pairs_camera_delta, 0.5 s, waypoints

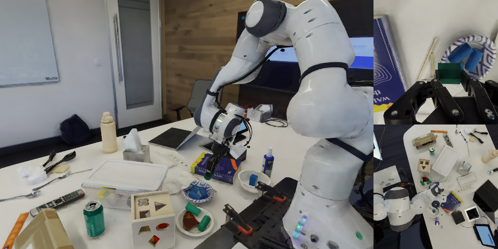R 111 228 1019, -29 90 32, -48 16 -86, 40. Camera 661, 2 -94 -34

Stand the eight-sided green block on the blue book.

position x=+39 y=-40 z=+116 rotation rx=+7.9 ry=+33.7 rz=+11.8 grip=-40
